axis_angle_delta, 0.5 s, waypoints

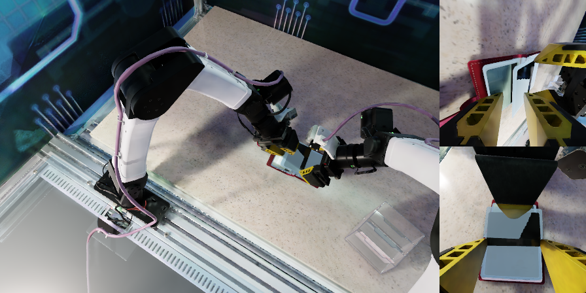R 325 -38 29, -8 68 -73, 99 11 0, 84. L 316 23 29, 2 -68 -73, 8 -73 68, 34. Camera -83 -10 705, 41 25 -87, 52 -85 0

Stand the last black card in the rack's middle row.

right position: 0.2 -3.3 -0.1; rotation: 0.95 0.22 -0.21 4.0; gripper: 7.9
left position: -0.8 0.9 -2.7; rotation: 0.88 0.43 0.19 6.0; gripper: 3.4
